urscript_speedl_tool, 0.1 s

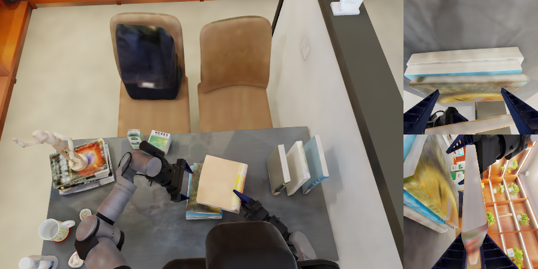R 127 1141 256, -76 2 65, 7 -99 10, 18. L -53 1177 296, 50 87 -6, 12 0 99, 103. Camera 1268, 0 91 41, 100 0 0

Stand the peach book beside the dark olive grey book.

speedl(in_tool([-0.049, 0.053, -0.031, -0.01, -0.56, 0.76]), a=5) # right
rq_move(255) # right
speedl(in_tool([0.062, -0.004, -0.037, -0.03, -0.01, -0.07]), a=5) # left
rq_move(0) # left
